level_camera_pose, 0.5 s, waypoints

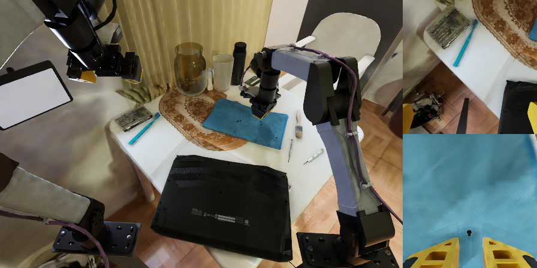R 212 556 597, 0 100 -2, 75 1 67, 15. L -221 278 442, 0 89 45, 100 2 -4, 93. Camera 592, -2 74 67, 100 3 0
R553639399500600498575501567015 L445570361500589545600502496093

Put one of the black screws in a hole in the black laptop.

R553641400500600499575501566015
